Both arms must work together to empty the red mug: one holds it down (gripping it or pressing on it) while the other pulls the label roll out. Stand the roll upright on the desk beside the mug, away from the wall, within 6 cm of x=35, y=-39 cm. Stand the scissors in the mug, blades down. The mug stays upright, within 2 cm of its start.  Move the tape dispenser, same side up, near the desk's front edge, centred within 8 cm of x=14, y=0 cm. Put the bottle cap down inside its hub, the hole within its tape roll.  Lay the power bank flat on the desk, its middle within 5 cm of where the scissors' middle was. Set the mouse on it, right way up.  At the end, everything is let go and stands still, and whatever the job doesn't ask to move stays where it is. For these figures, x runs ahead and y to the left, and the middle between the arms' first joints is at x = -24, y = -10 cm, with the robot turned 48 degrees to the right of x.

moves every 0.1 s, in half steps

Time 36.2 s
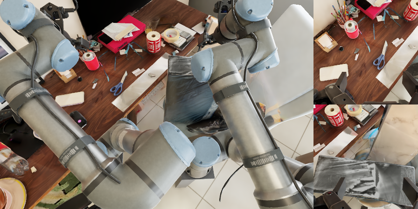C561 R556632400495587549600502508088 L416633392500588548600497505088

R475504511500494500500 L492516517496496500465
R447508523502490500500 L486534535492492497465
R403516540502482500500 L476558560488486497466
R382520548504478500500 L473568570486484495484
R366522554504474500500 L470574575484484494500
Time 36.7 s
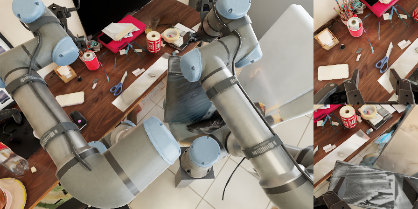C561 R538635407489586550598502520088 L412643403498591542599496514052

R365522556504474500500 L470574573484484494500
R363522556504474500500 L468572575486484497500
R363522556504474500500 L468572577486482497500
R363518556504472502500 L468572577484482496500
R363520558504472502500 L470570575484482494500
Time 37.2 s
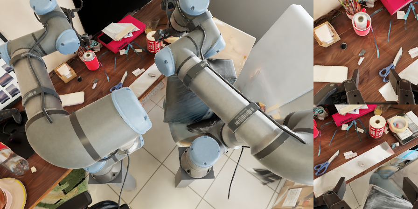C561 R510640419479585549593502538088 L406658418496595531596495526052

R363520556504472502500 L470570575484484494500
R364522554504474500500 L468570575486484495500
R366528554506474503500 L468572577486484497500
R366536553508476503500 L468572575486484497500
R368548549508476505500 L470572577484484496500
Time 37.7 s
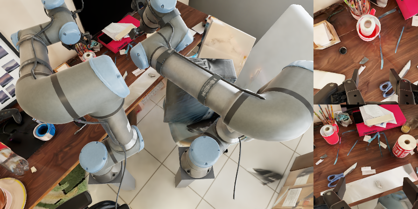C561 R477647433466582546582501558088 L398676437497598519591495540052

R369554547507478507500 L470572575484482496500
R375566543509478509500 L470574575484482494500
R377572542511480511500 L470572575484482494500
R382584536513480511500 L470572575484484494500
R386592532513482513500 L470572575484484496500
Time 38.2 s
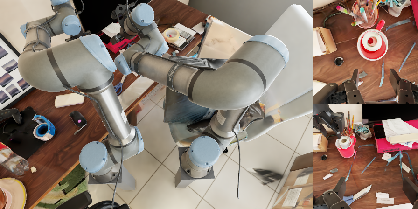C561 R451660442454576546572502569088 L392691452499600507585497552052

R393602527515484514500 L473566564488486497500
R399606526514486516500 L478556556490488497500
R401610522514486516500 L489532529494492497500
R403612522514486516500 L495514514
R401612522514488516500
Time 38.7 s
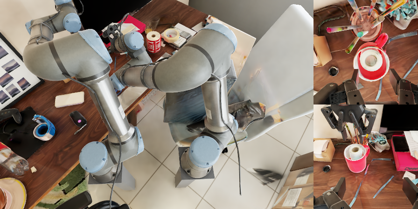C561 R425687448438562548562501578088 L388701463500600501581499559052

R401610524514488518500
R401608522514488518500
R403608522514486518500
R420588518511488513500
R438572514509490511500
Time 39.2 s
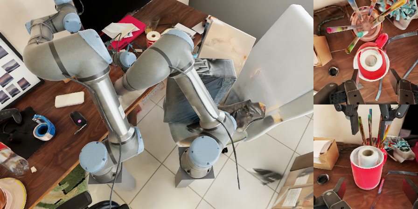C561 R405710453426548548555501584088 L388701463500600501581499559052

R467536507506496505500
R486518503
hold
hold
hold
R483510508 L500512500500502500500
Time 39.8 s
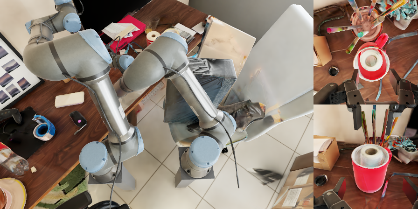C561 R402713454425546548554500584088 L388701463501600500581499559052

R468520515 L500522500
R453532523 L498532500500504500500
R453536523 L498534498
R460532522 L498534498500504500500
R466526519 L500534498
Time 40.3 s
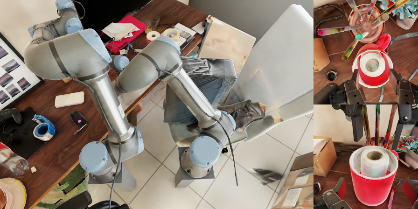C561 R393719458425546548554500584088 L387707463500600501582499557052

R472522519 L500532500500504500500
R470522519 L500534500
R472522519 L500522498
R470520517 L500512498
R481514510
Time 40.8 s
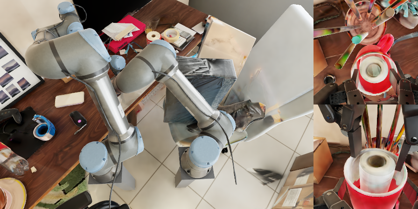C561 R386723463425546548554500584088 L387712463501600500583499556052

R492508503
R500504500498500500460
R500502500498500500460
R500502500500500500460
R500502500500500500460
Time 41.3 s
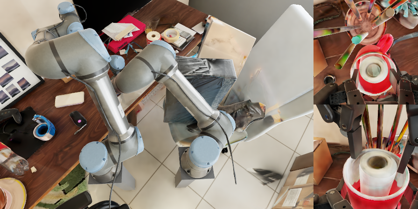C561 R385723463425546547554500584082 L387712463500600501583499556052

R502502500500500500460
R500502500500500500460
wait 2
L500502500
hold
L500504500
L500506500
L500506500
L500506500
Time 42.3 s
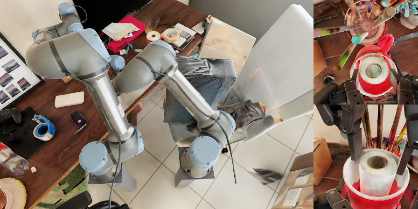C561 R385723463425546547554500584082 L387713463500600501583499556052

L500506500
L500504500
L500504500
L500506498
L500504500
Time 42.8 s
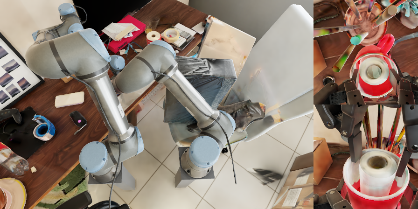C561 R385723463425546547554500584082 L387714463500600501583499556052

L500504500
L500504500
hold
L500504500
L500504500
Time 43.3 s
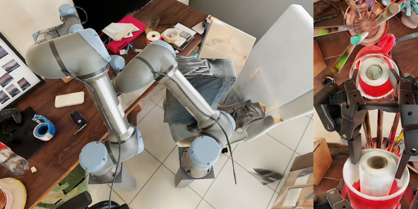C561 R385723463425546547554500584082 L387715463500600501583499556052

L500504500
hold
L500500500
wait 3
L500500500500500500460
L500500500500500500460
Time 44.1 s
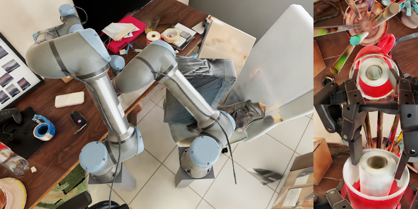C561 R385723463425546547554500584082 L387715463500600501583499556050

L500498500500500500460
L500498500500500500460
L500480500500500500460
L500462500500500500460
L500436502
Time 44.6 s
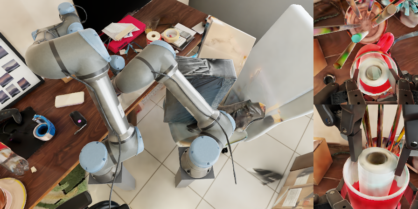C561 R385723463425546547554500584082 L387712462501600500583499556049

L500420502
L500406502
L500398502
L498408502
L500422502
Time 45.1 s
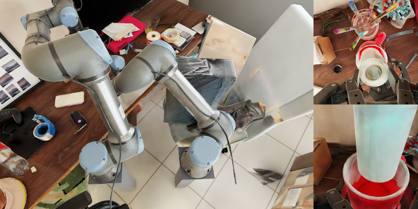C561 R385723463425546547554500584082 L387694462501600500583499556049

L500454502
L500476502
L500494500
L500494500
L500494500
L500494500
L500496500
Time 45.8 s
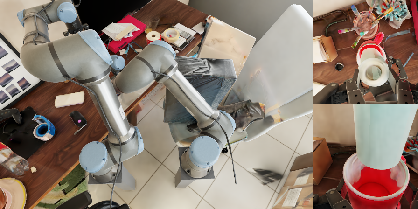C561 R385723463425546547554500584082 L387689463501600500583499556049

hold
hold
hold
R500502500500500500514
R500502500500500500505
R521488488500500500505
